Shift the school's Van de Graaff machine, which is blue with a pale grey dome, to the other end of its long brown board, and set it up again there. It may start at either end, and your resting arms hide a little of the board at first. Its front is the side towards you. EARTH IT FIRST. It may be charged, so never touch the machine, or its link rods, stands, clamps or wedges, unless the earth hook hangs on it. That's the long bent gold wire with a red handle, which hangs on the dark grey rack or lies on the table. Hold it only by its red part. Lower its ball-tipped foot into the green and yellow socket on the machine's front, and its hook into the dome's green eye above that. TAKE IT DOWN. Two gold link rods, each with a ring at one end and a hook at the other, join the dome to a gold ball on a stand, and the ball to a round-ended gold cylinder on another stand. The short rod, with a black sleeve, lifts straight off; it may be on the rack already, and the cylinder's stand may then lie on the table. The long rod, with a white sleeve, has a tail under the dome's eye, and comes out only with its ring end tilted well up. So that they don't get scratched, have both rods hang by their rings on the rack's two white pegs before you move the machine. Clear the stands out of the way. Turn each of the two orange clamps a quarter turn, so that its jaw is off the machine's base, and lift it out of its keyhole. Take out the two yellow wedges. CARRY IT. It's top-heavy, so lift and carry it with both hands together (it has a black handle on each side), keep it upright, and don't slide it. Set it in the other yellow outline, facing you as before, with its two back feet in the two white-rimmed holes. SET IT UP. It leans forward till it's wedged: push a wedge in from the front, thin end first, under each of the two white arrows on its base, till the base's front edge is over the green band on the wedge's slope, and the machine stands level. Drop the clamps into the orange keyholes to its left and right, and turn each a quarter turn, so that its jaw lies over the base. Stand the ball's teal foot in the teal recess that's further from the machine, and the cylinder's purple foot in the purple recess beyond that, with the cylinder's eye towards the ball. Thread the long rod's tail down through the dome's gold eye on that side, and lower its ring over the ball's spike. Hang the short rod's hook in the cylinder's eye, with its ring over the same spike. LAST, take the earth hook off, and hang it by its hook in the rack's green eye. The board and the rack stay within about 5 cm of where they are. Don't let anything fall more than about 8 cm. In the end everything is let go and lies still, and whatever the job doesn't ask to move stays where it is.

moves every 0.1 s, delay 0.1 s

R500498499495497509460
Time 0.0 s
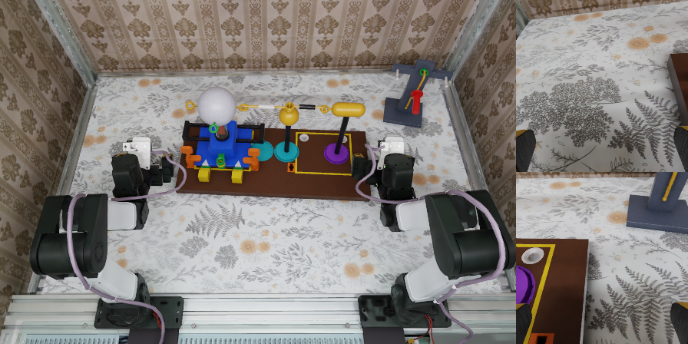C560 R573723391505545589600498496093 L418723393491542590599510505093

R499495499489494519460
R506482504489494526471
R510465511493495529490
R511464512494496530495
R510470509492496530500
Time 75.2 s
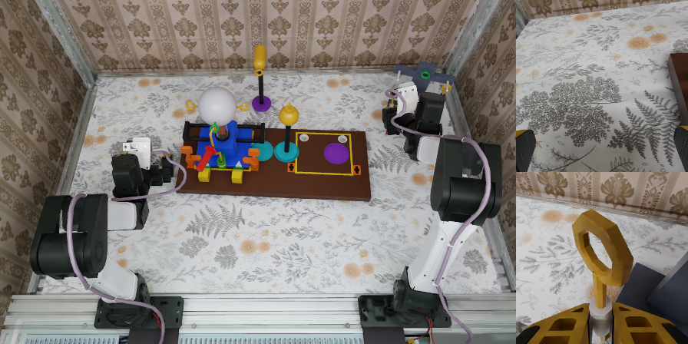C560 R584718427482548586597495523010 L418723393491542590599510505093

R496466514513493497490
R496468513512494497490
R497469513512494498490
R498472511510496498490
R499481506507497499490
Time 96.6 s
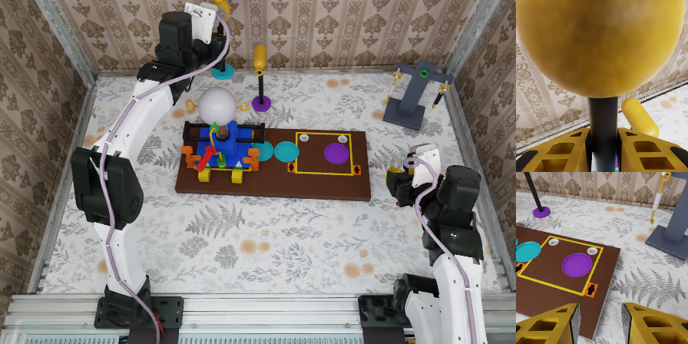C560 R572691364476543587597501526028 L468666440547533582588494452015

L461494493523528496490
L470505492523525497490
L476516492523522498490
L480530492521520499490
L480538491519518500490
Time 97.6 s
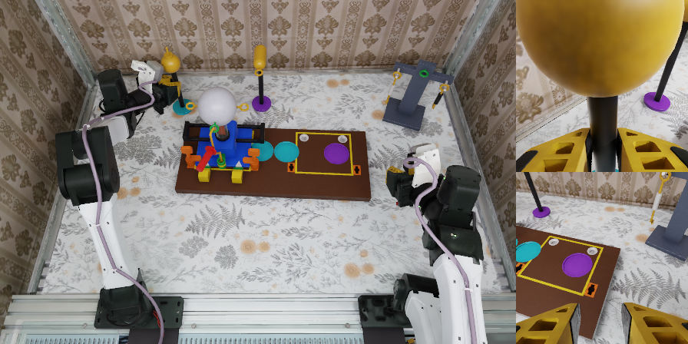C560 R572691364476543587597501526028 L438705440571518568570494429015

L505520494510505501490
L505515494509504501490
L504510494507504501490
L504502496507504501490
L504505496505503501490
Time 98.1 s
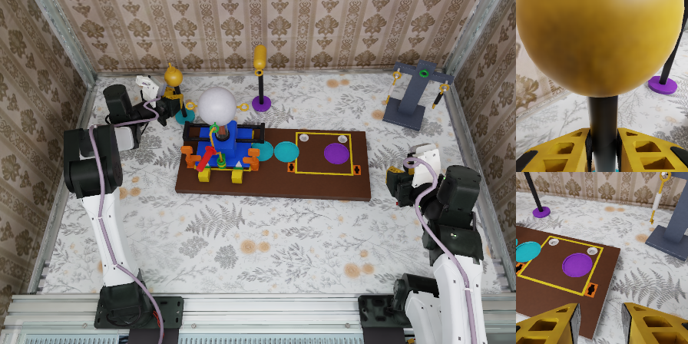C560 R572691364476543587597501526028 L438716440572515567569497427015

L503504496503503501490
L503504496502502501490
L503504495
L502504495
L502504495
L502504495
L502504496
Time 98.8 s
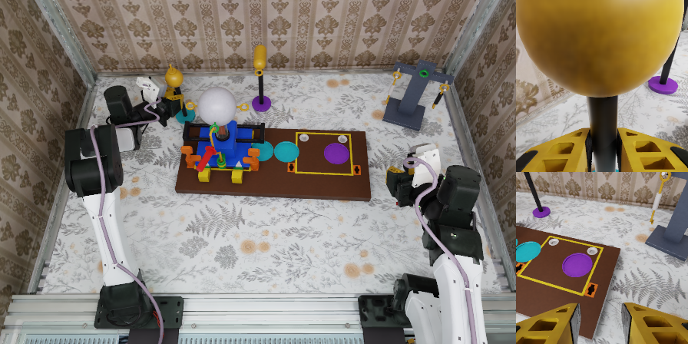C560 R572691364476543587597501526028 L439716440573513567568500426015

L502504496
L502503497
L502503497
L502503497
L501503498
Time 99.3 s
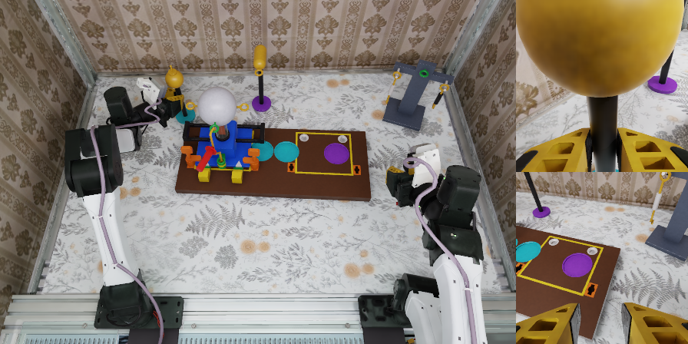C560 R572691364476543587597501526028 L439716440573513567567501426015

L501504498
L501504498
L501504498
L501504498
L501503498
L501503498
L500503499
L500503499
L500503499
L501503499
L500503499
L500503499
L500503499
L500502499498500499530
L500502499498500500530
L500501500499500500524
L499489506505500501500
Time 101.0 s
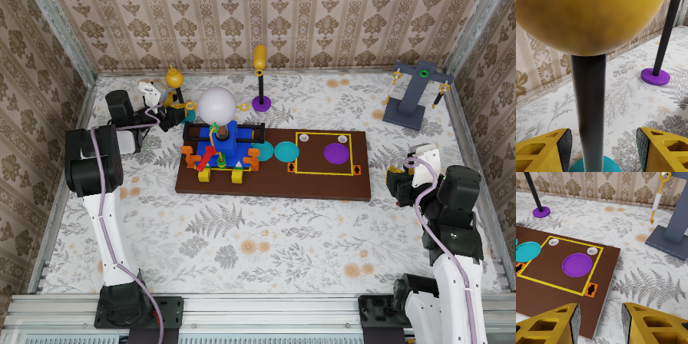C560 R572691364476543587597501526028 L440720437574517565566495425044

L498484508508499501500
L498484508508499501500
L498485507508499501500
L498486507507499501500
L490481494507501501500
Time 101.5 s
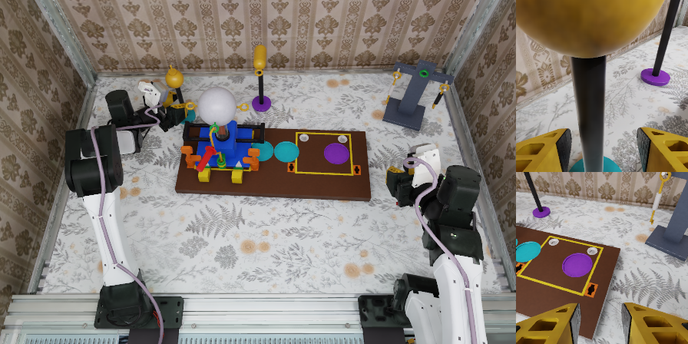C560 R572691364476543587597501526028 L439719438574515565566497425044

L483477481506503501500
L470484469501500502500
L462488462497497503500
L478484453489492507500
L499483445481489510500
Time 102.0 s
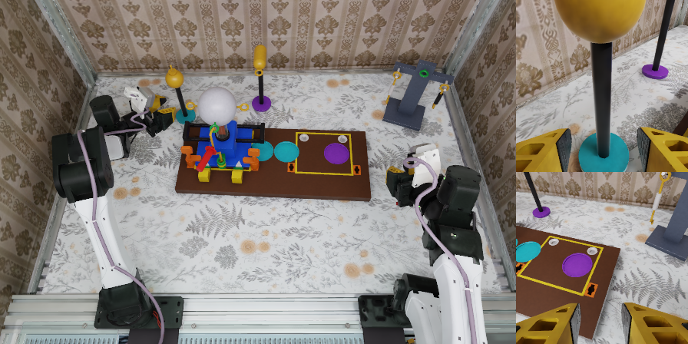C560 R572691364476543587597501526028 L430717431572516567568498427044

L517478437476487513500
L526477435474487515500
L525482432472486515500
L521491429469484515500
L517494427469482516500
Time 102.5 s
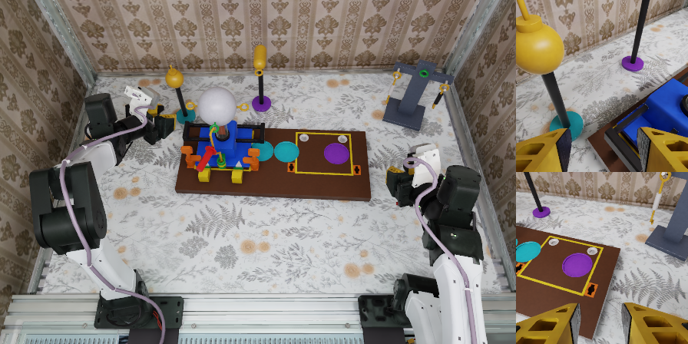C560 R572691364476543587597501526028 L438700410560538571577496437044

L515493426469481516500
L513491427471480516500
L511488430474479516500
L515491436479482514500
L519497439483484513500
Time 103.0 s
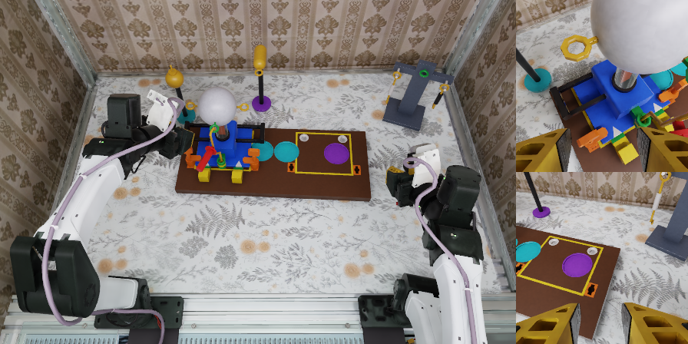C560 R572691364476543587597501526028 L451690388541564565586496449044

L517517446484488512500
L514529454485491511500
L499525470490491508500
L489519481493491507500
L484512487496492505500
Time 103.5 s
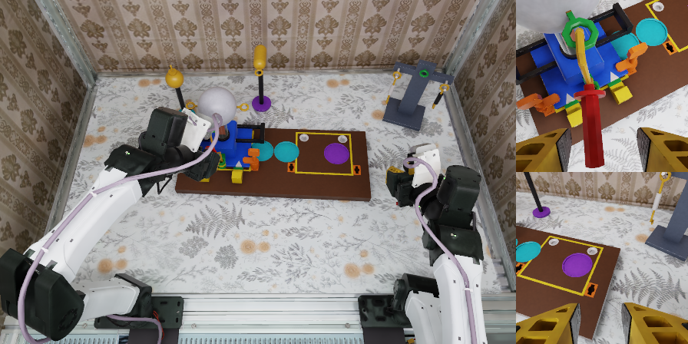C560 R572691364476543587597501526028 L464693372533576556588497452044

L486508490498494504500
L487507490498495504500
L488507490498496504500
L490505491498497503500
L494502494
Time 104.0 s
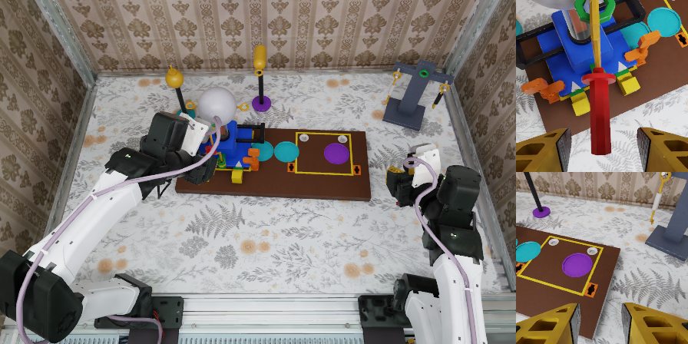C560 R572691364476543587597501526028 L461695371527578556590499457044

L497502496
L499502498
hold
hold
hold
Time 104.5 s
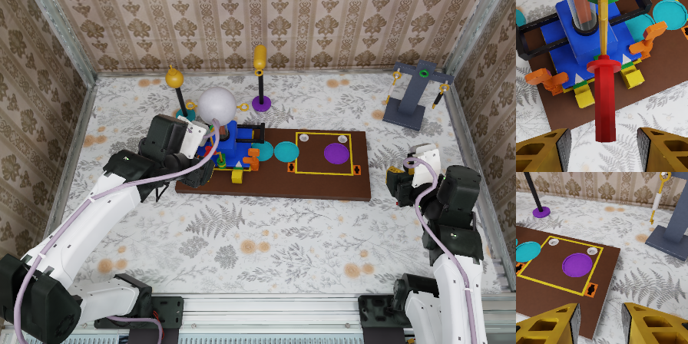C560 R572691364476543587597501526028 L460696369525579555591500459044

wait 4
L505502508
L508504514
L510506518501501500500
L511505520
L510504518
L508503516503501499500
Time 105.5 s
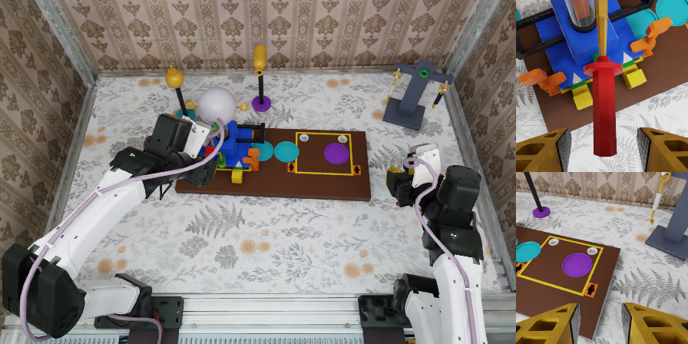C560 R572691364476543587597501526028 L461699371525581553591500459044

L507504514
L507508512501501500500
L506511511
L505514510499501501500
L505513508
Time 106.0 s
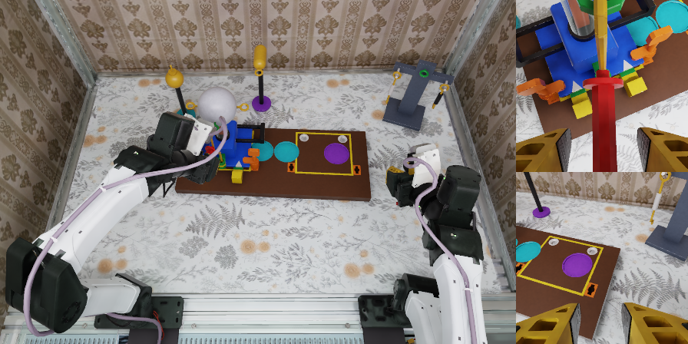C560 R572691364476543587597501526028 L462700373525580554591500459044

L504509508
L504506507
L504505507
L504505507
L504506507
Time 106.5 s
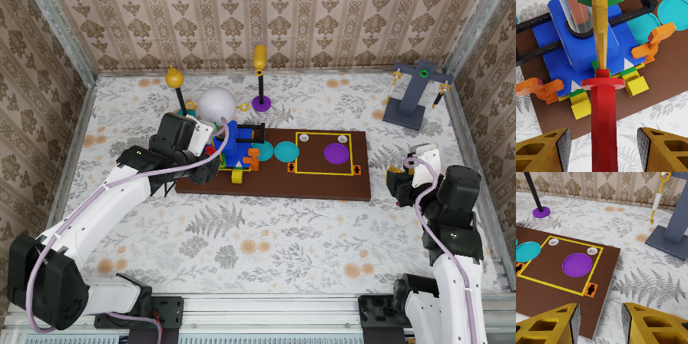C560 R572691364476543587597501526028 L462701374525581554591500458044

L503505506
L502502504
L501500502
hold
hold
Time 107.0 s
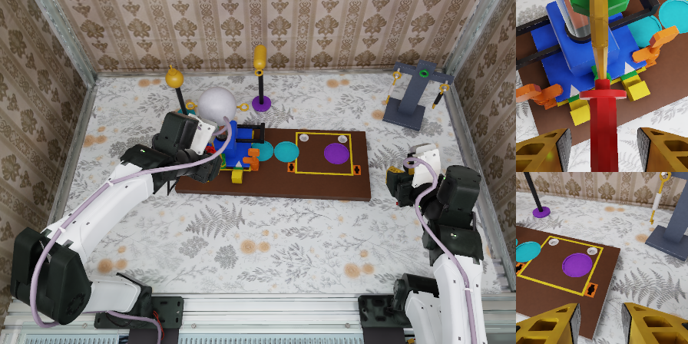C560 R572691364476543587597501526028 L463702375525580554591500458044

hold
L500501499499500500460
L500501499499500500460
L500500499499500500478
L500500499499500500486
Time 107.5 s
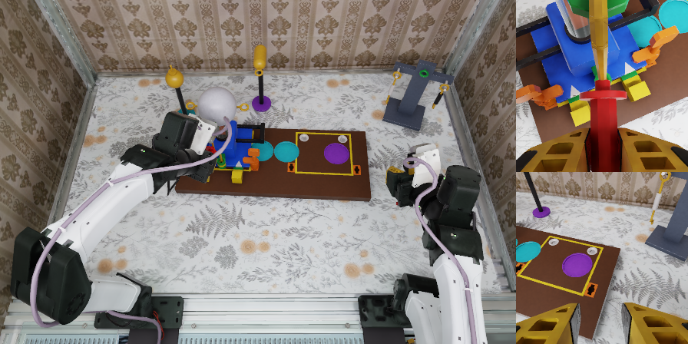C560 R572691364476543587597501526028 L463702375525580554591500458016

L500500499499500500486
L500500499499500500486
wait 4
L498499501500490500490
L496497502500481499490
L500498500500477499490
L501498499500476499490
L504499498500481500490
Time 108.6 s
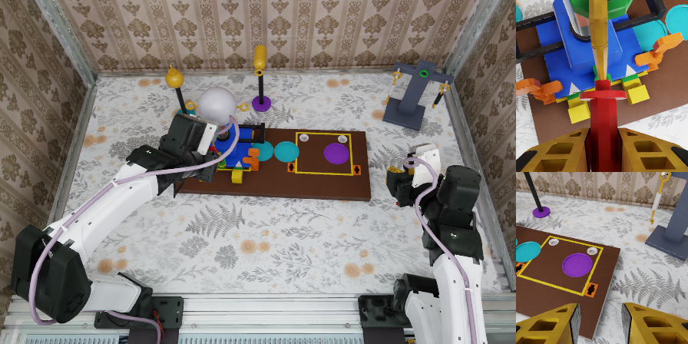C560 R572691364476543587597501526028 L464702375519580556595500469016

L506500498500487500490
L504500498500492500490
L502500499500495500490
L501500499499497499490
hold
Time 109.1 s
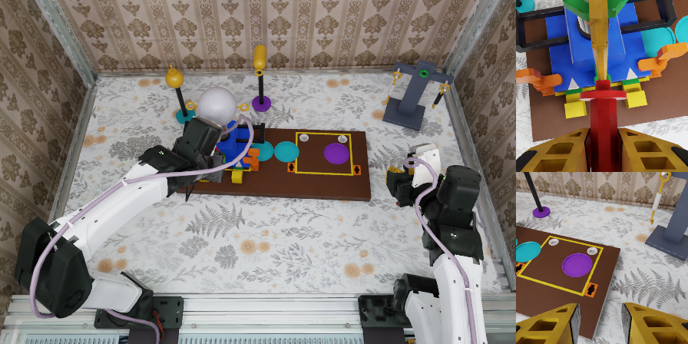C560 R572691364476543587597501526028 L466702374511580558598500481016

hold
hold
R487499507502494498508 L500500499500499500530
R474497514503487496508 L500501499500499500530
R460500519503480495500 L500500500500499500522
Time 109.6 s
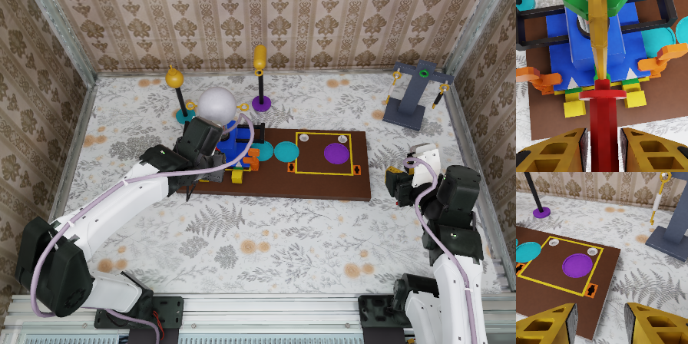C560 R570691364474542587596500528033 L466703374511581558598500482033

R453505522501477494500 L499498501
R450504522502476494500 L493489489499499501500
R448499522503475494500 L488480478497499503500
R448495522504474495500 L491467472499503502500
R446494522504473495500 L496454471502506499500
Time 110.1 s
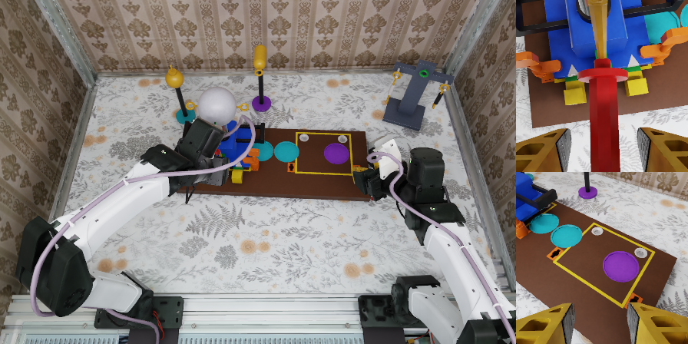C560 R552700370454551572584499555035 L466703370509584554598501482044

R445497520503472496500 L497454479505517496500
R443501517502471497500 L497461487506527495500
R444504515501470497500 L494471493506533495500
R444505513500470497500 L492474498507535495500
R444506511499470497500 L494478498506536495500
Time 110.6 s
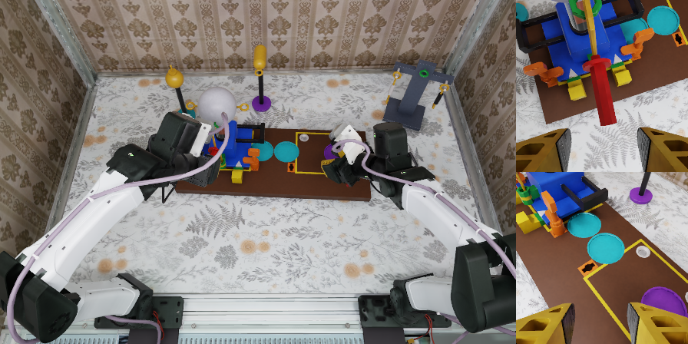C560 R533704378437557553562496578035 L463689366523581554593498463044

R444509508497470497500 L495479497506537494500
R446514504494470496500 L496477496507537493500
R447518501492470496500 L495477495508537493500
R448518501491471496500 L496479495507537493500
R448518501491472496500 L496482495506537493500
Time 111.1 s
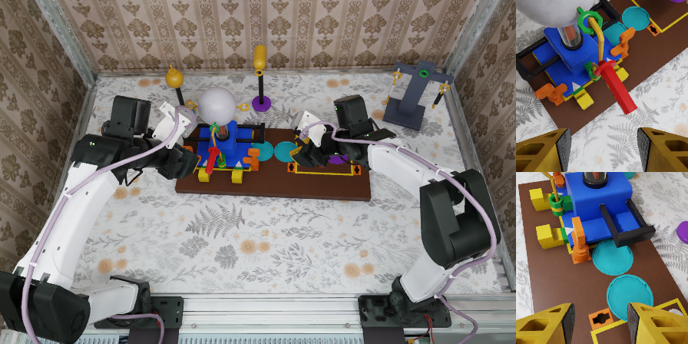C560 R513706387427561531534493594035 L455683368544577546576496435044

R453516501491476497500 L495484495506536493500
R458516500492479497500 L494485494506535492500
R474515492491485498500 L494487494507535492500
R486513485491489499500 L494489495507534491500
R494512480491492499500 L494494499507534491500
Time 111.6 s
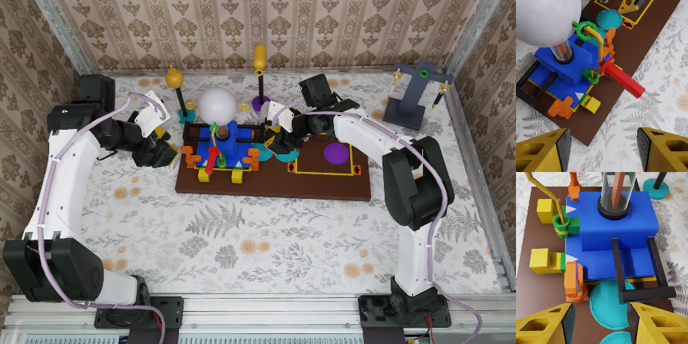C560 R498709395425564514513493599035 L448680372560573531549496413044

R494509483492494500500 L493497503507533491500
R494508485493495500500 L493510512508531492500
R494508486493495501500 L493522519508529492500
R494507487493496500500 L496539523506523492500
R495506491495497500500 L498550526505519492500
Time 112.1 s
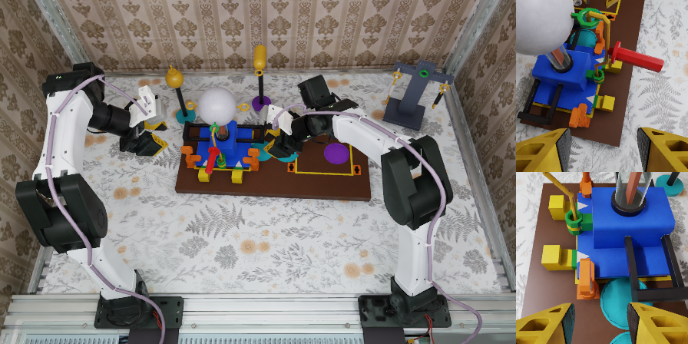C560 R498710392424565509509497600035 L442687381570570512516501401044

R497503495497498500500 L500554525503515492500
R499500498 L500554527503513492500
L501547526502511492500
L502540524502509492500
L503520514503506493500
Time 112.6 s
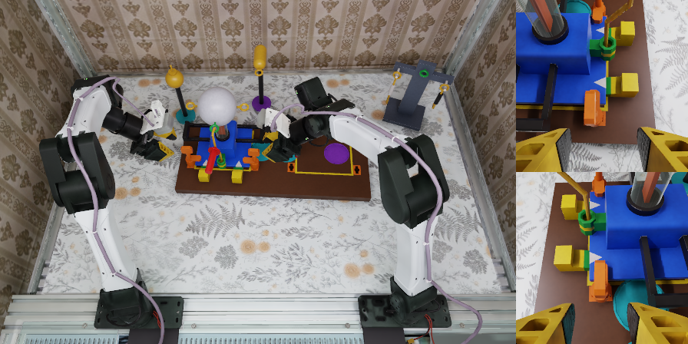C560 R497712390424565504506501600035 L440712391573568497498498400044

L504505506503503493500
L504494500502502494500
L504492499502501494500
L505492499501500494500
L505493497500500494500
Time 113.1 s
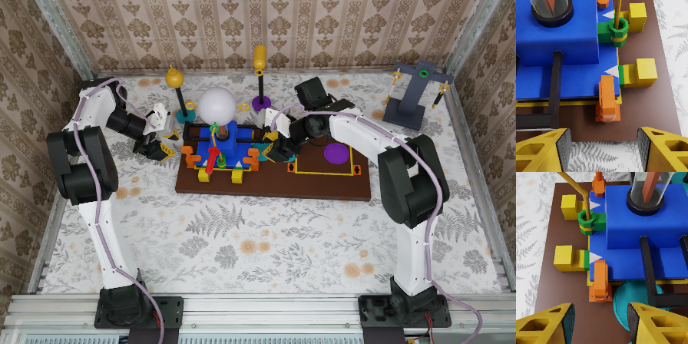C560 R497711390424565504506501600035 L440716394573568496494500400044

L505494497499500494500
L504495497499500495500
L503497496498500497500
L501499496497500498500
L500500496
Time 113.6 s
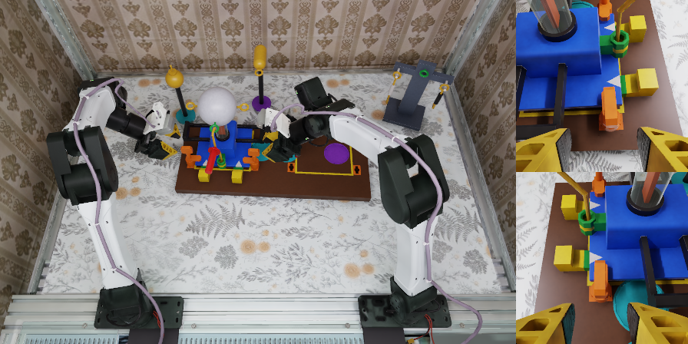C560 R497711390424565504506501600035 L441715394577564497493502400044

L499501497
L499502499
L498502500
L498502501
L498502501
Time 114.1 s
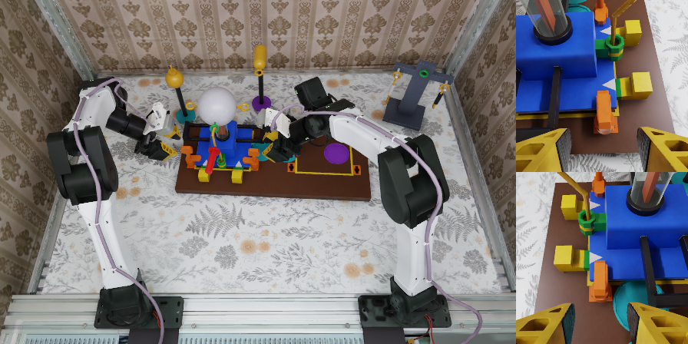C560 R497711390424565504506501600035 L442714393577563495493500400044

L499501501
hold
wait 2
R493506503501502500500 L505504503502497501492
R487510504501504501500 L510507505504496502492
R483513506502505501500 L514509506505495502500
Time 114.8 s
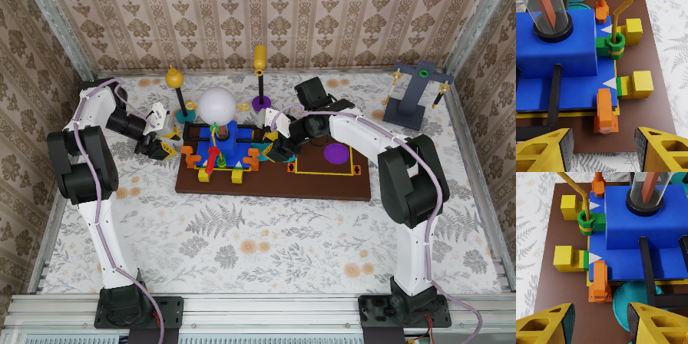C560 R496711390424565505507500600035 L442716393577563495494499400039

R485515504501505500500 L513502507506495502500
R490517501499504499500 L513494507507497502500
R494517500498503498500 L512491505507499501500
R495517499498503498500 L511492502506500501500
R495516498498502498500 L511494499504500500500
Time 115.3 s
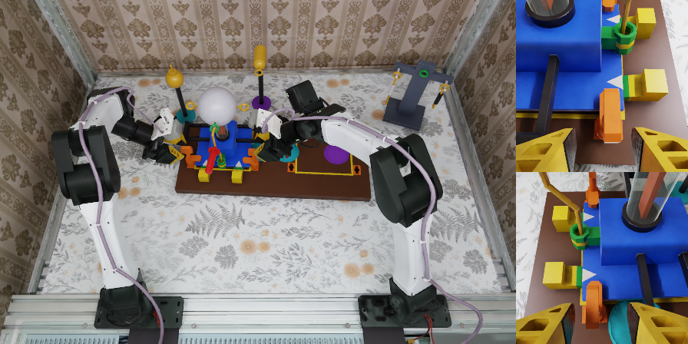C560 R491713391423563507508499600035 L444721394577564497498498400037

R494515498 L511495498504501500500
R495515498 L511495497503501500500
R495514498 L511494498503501500500
R497512498 L509493498504500500500
R499511498 L508493499504500500500
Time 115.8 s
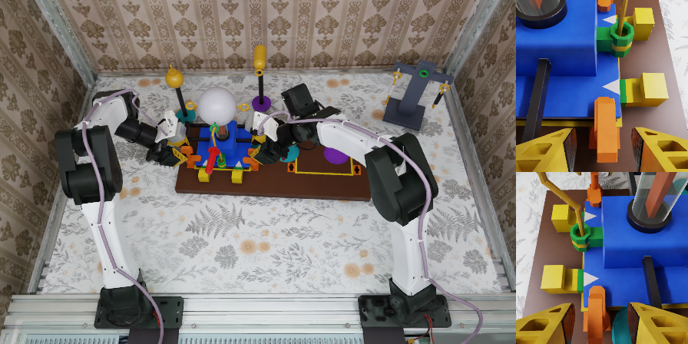C560 R489715391423563507508499600035 L446723393577564496497497400037

R500511499499502498500 L506492500504500500500
R501511498498502498500 L506489501505500500500
R501511498498502498500 L506489501505500500500
R501510498498502498500 L506489502505500500500
R500508498 L505490501505500500500
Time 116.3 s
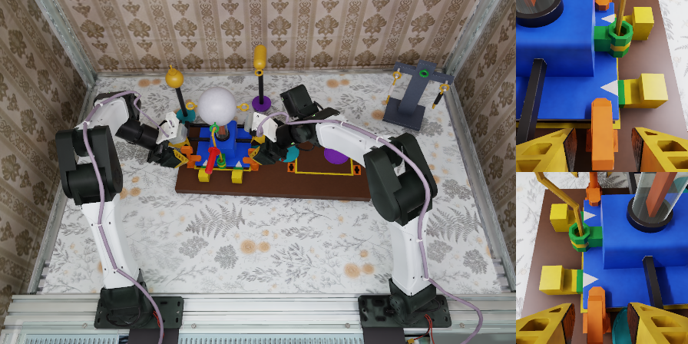C560 R488717391423564507509499600035 L447724392576564496497497400037

R500504499 L503492502503500500500
L502496501
hold
hold
hold
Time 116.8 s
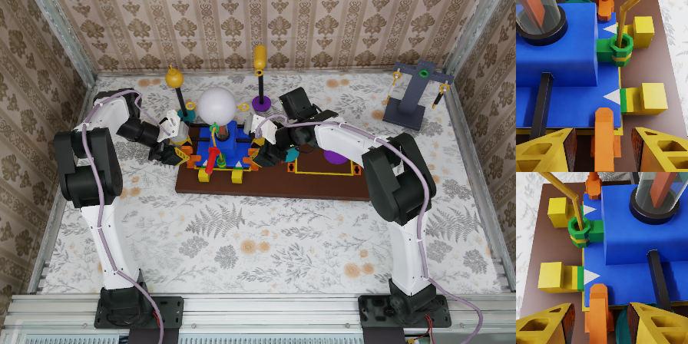C560 R488718390424565507510500600035 L448721393576565498497500400037

hold
R500499500500499500464 L500501500500500500464
R500500500500499500464 L500501500500500500464
R500500500500499500487 L500501500500500500486
R500499500501499500492 L500501500500500500491
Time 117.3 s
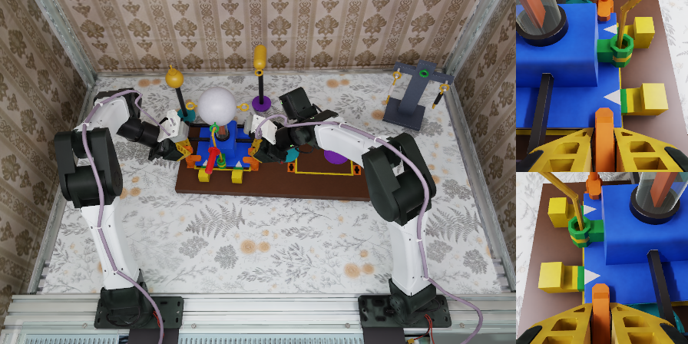C560 R488718390424565507510500600008 L448721393576564498497500400010

R500499500501499500492 L499501500500500500491
R500499500500500500492 L500501500500500500491
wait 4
R500491507502509502492 L499498508502492500491
R500483513504518503492 L498495517504483500491
R501484513504525503492 L498494518505477500491
R502484513504528503492 L497493519505475499491
R503484513504529502492 L496493519505475499491
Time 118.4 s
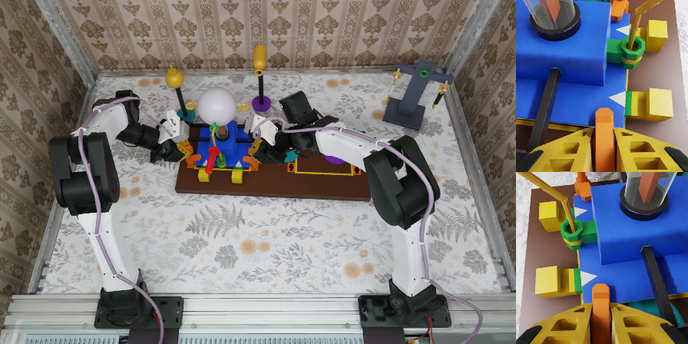C560 R488718391425565516522501598008 L448721393576565509512500401010

R504485513503529503492 L496492519505475499491
R506485512503530503492 L495491519505475499491
R507486511503530503492 L495491518505474500491
R507486511503530503492 L495491517504474501491
R508487510503530502492 L495491516504474501491
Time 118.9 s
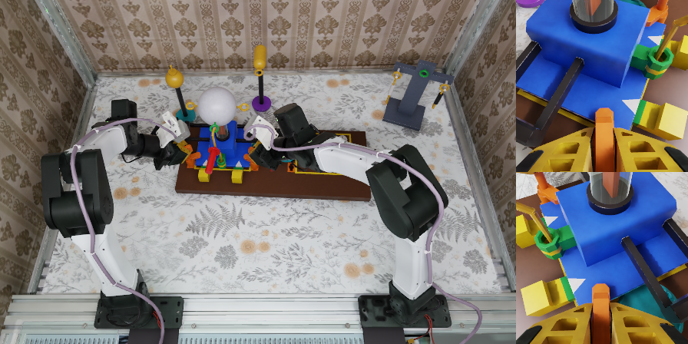C560 R489718391433565536549501587008 L448721394571564530540499408010

R509488509502530503492 L494491516504474501491
R510488508502530503492 L493491515504473500491
R511489507502530503492 L493491514504473500491
R512489507502530503492 L492492514504472500491
R511494507502530502492 L491492513503472500491
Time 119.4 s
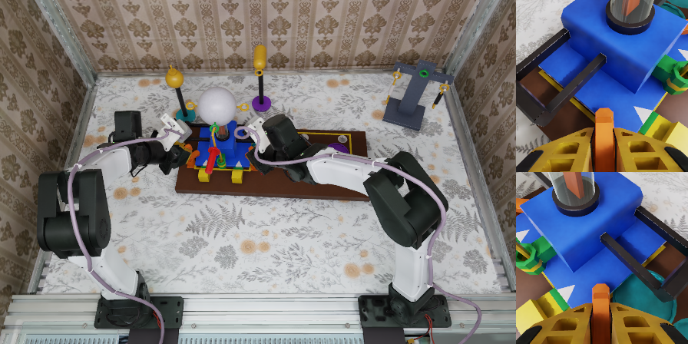C560 R489718392447566554572501570008 L448721394559564549565499424010

R511498507501530501492 L491492512503472500491
R511499506501530501492 L490493511503472500491
R512499506501530501492 L489493510503471501491
R512499505500530500492 L489493509503471500491
R513500504500530500492 L488494508503471500491
